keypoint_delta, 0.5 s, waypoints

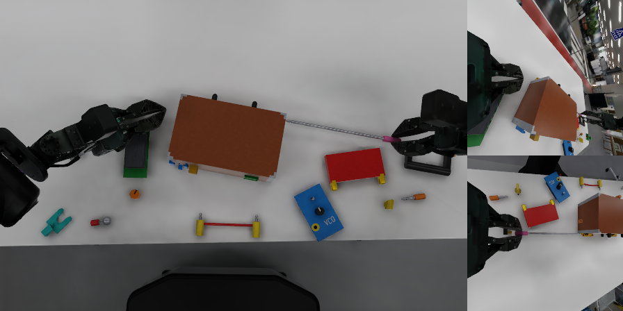R 354 809 176, -38 92 8, 19 0 98, 11. L -140 821 238, 67 58 46, 42 20 -88, 0. Camera 843, 2 98 17, 100 -2 0

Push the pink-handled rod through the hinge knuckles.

R500500500502500511497500489 L521501500500500499500500499
